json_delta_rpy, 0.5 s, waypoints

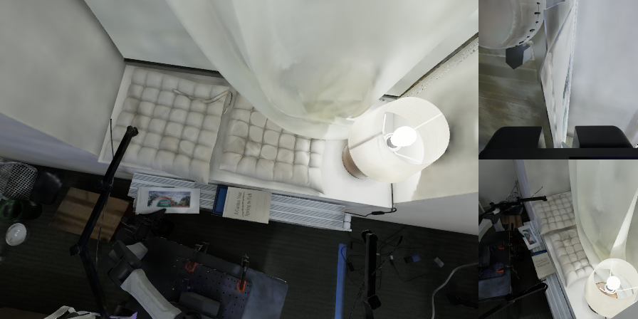R 295 310 -190, 97 -5 -25, 25 6 97, 5. Camera 364 -45 1046, 22 8 -97, 33 -95 0

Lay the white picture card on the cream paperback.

{"arm": {"position": {"x": 6.6, "y": 10.9, "z": 48.4}, "rotation": {"roll": -1.2, "pitch": 2.8, "yaw": -1.7}, "grip": 0.00}}
